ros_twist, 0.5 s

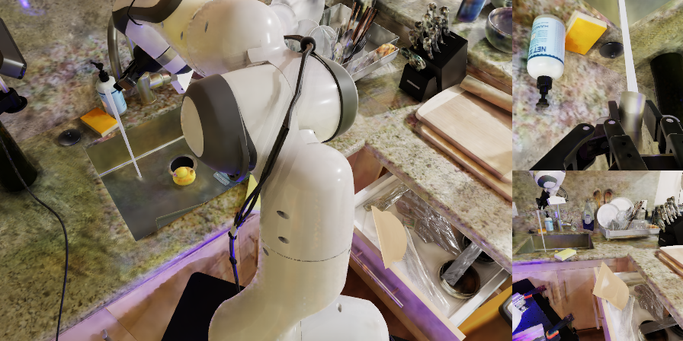R 466 582 395, -14 72 -68, -98 -18 2, 30. Camera -158 12 1023, 58 19 -79, 31 -95 0

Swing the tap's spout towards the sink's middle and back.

twist: {linear: {x: 0.063, y: -0.081, z: 0.000}, angular: {x: 0.01, y: 0.00, z: 0.52}}
gripper: {position: 0.015}
